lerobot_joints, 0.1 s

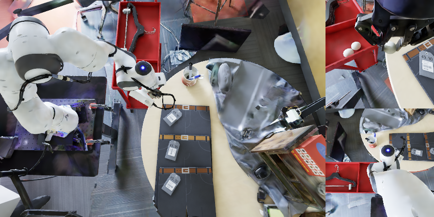R joints 41 25 -20 -135 16 160 -52, 500 157 63, 7 -3 -100, 84 -53 8, 43. Camera 559 -212 1197, 0 24 -97, 100 0 0
{"j1.pos": 40.9, "j2.pos": 24.7, "j3.pos": -20.2, "j4.pos": -135.0, "j5.pos": 16.3, "j6.pos": 160.1, "j7.pos": -51.6, "grip.pos": 49}

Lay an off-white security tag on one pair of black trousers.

{"j1.pos": 36.7, "j2.pos": 24.7, "j3.pos": -24.9, "j4.pos": -131.3, "j5.pos": 18.5, "j6.pos": 155.8, "j7.pos": -47.2, "grip.pos": 22}
